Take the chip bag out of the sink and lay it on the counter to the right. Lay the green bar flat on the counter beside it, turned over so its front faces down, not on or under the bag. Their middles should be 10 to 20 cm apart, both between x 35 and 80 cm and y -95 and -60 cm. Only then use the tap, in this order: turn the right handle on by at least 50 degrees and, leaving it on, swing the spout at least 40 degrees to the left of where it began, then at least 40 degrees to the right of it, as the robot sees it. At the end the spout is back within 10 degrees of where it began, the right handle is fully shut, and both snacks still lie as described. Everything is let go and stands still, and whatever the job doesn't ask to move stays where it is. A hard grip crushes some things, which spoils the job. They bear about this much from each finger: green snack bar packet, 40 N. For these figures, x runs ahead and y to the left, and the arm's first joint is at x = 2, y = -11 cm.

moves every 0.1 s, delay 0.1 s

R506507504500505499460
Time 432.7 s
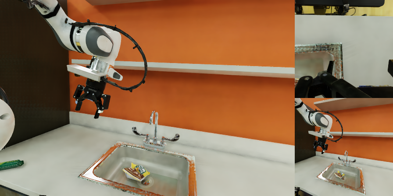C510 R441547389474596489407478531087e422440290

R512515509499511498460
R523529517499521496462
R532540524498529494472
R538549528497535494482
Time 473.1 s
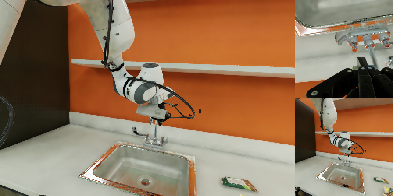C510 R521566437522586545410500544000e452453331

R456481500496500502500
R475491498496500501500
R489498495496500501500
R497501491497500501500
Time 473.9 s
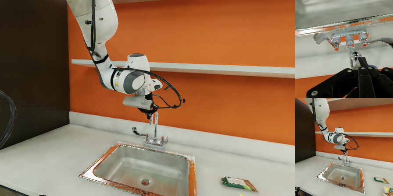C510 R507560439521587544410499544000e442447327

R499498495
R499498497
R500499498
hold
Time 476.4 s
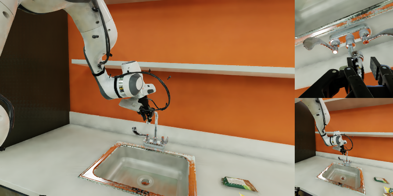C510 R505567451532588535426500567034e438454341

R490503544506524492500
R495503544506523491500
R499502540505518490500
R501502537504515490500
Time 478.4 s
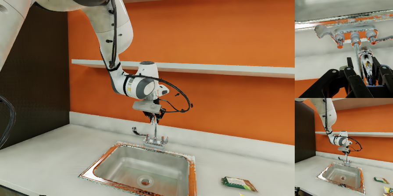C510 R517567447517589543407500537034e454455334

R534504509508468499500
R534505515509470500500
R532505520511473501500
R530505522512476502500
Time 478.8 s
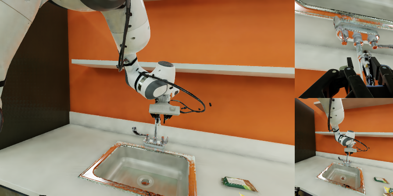C510 R525566444504587549400501506034e465458327

R526505523512480502500
R523505523511483502500
R516505521509489502500
R511505519507494502500
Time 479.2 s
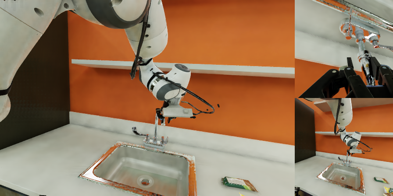C510 R531566446493584555401501486034e475464323

R501504514504500502500
R493504510502505501500
R482502506499512500500
R473502502496518499500
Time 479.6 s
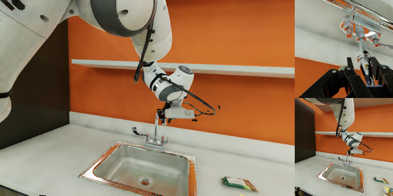C510 R531567448491582556401499485034e476466324

R468501498494524499500
R468498495492527498500
R466497495493529499500
R466496497494530499500
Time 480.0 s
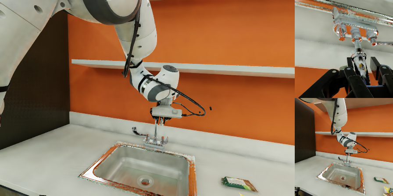C510 R524569449500585552400498503034e469462328

R469496500496528499500
R473497501498526499500
R479497502499522499500
R484498503500518498500
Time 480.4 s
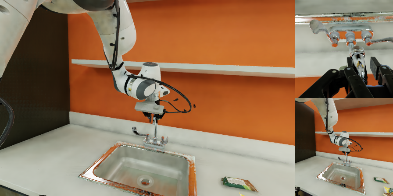C510 R514568450514589544406499533034e455456335

R488496499501512499500
R490494494502507499500
R486482478502502499500
R482471462
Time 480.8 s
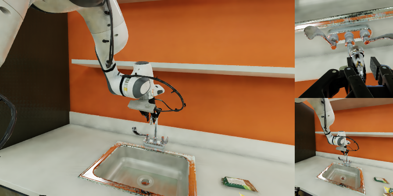C510 R511567450520589541410500544034e448454337

R483474466
R487480474
R490490485
R494498493
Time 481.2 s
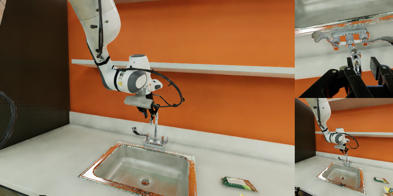C510 R508560442521589541411500545034e443449330

R496502498
R498502500
hold
R501499502
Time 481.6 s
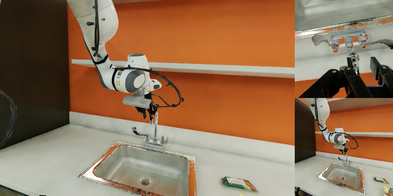C510 R506561440521589541411500545034e442448328

R501498502
R501499502
hold
hold
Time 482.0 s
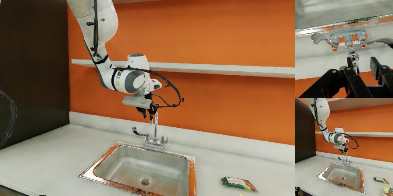C510 R507560441521588542410500544034e442448328

hold
hold
R504504489500500500466
R507508478500500500466
R522523474500500500469
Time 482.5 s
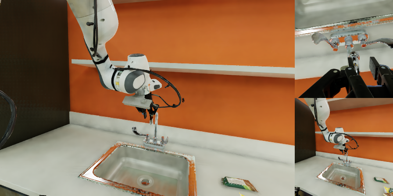C510 R507561440521588543410500544027e443448328

R535536474501500499479
R545548483502500499489
R550558495
R543559508502499499500
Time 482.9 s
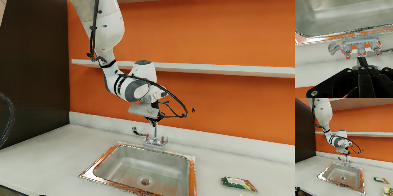C510 R516569431522588543411500545000e448450329

R536555519
R528549529
R523544533
R528530531
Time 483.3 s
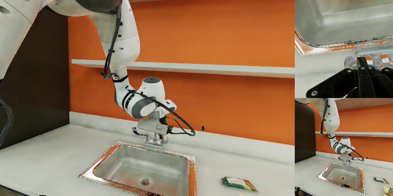C510 R525585431522587544410501544000e460459334

R535519528
R540510526
R543507523
R541507524
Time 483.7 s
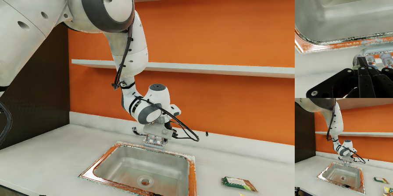C510 R533589436523586545411500545000e466466339

R540507527
R535508529
R531509529
R524509527
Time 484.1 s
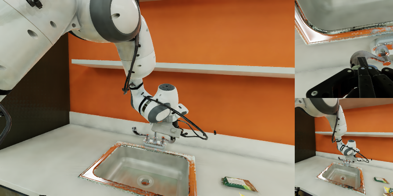C510 R543589441523586546411499545000e470471341

R520509526
R514509522
R511509519
R508509516
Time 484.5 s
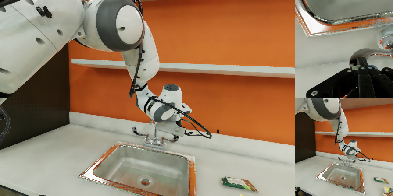C510 R547589446522586547410499544000e472475343

R507509515
R507509514
R506508514
R505508512
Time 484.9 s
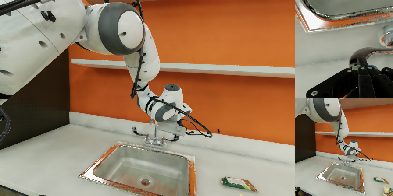C510 R549589448522585547410499544000e472476344

R504508510
R503508508
R503508507
R503507507
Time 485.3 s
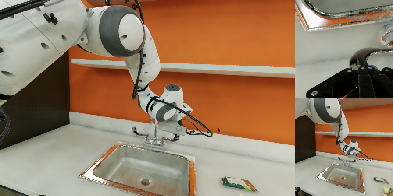C510 R549590449522586546410500543000e472477345

R503504506
R503502506
R504501507
R504501507
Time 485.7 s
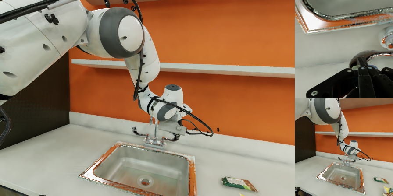C510 R549591449521587544410500543000e472478346

R504501507
R504501507
R504501507
R504501507
R504501507
R504501507
R501495498502501499540
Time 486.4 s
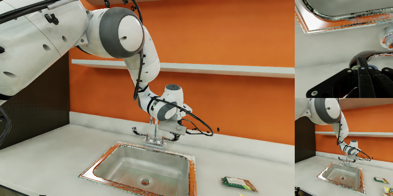C510 R549591449521588544410500543000e472478346

R498489489502501499540
R492475474502501499540
R486461459502501499540
R476444447501500500540
